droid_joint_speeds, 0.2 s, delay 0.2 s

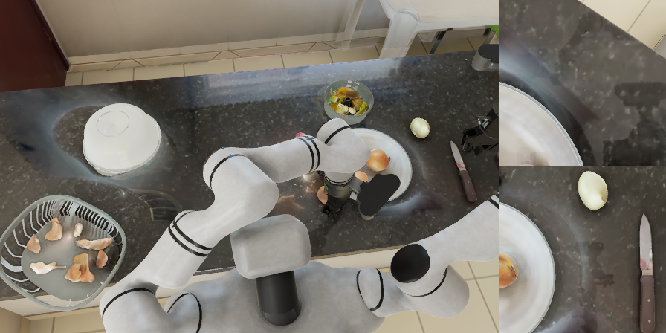R joints 65 21 -142 -45 -64 -111 171, 273 -478 163, 0 -1 -100, -12 -99 1, 20. L joints 32 97 6 50 17 62 -104, 241 -195 16, 8 -19 -98, -60 78 -20, 25. Camera -137 69 883, 52 -7 -85, -13 -99 0

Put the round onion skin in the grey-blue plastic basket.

[0.00, 0.00, 0.00, 0.00, 0.00, 0.00, 0.00, 0.68, 0.02, 0.00, -0.01, -0.01, 0.00, 0.01, 0.02, 1.00]
